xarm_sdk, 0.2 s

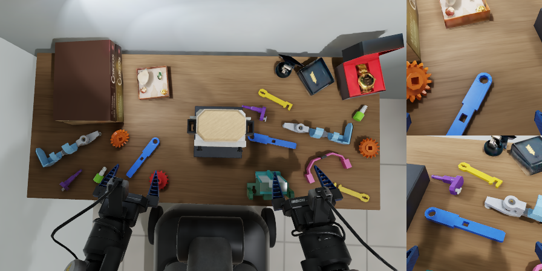R 241 -211 120, 81 15 -57, 18 -98 0, 101. L 238 212 105, 80 -13 -59, -15 -99 0, 101. Camera 292 5 858, 6 4 -100, 1 -100 -4
right.set_servo_cartesian([241.4, -210.7, 119.9, 180.0, -55.1, 10.4])
right.set_gripper_position(850)
left.set_servo_cartesian([237.7, 212.5, 105.3, 179.9, -54.2, -8.8])
left.set_gripper_position(850)

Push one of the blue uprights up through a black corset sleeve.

left.set_servo_cartesian([244.8, 208.2, 95.1, 179.0, -50.6, -10.1])
left.set_gripper_position(521)
